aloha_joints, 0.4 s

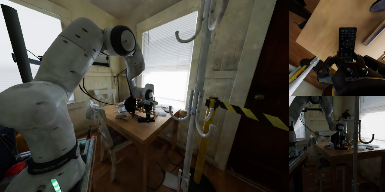R joints 11 33 16 -116 -14 145 59, 524 272 38, -3 1 -100, 36 93 -1, 55. Camera 176 -372 439, 42 88 -22, 90 -43 2
[0.190, 0.575, 0.276, -2.024, -0.252, 2.535, 1.029, 0.63]

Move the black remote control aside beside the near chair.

[0.164, 0.547, 0.299, -2.042, -0.219, 2.508, 0.998, 0.17]
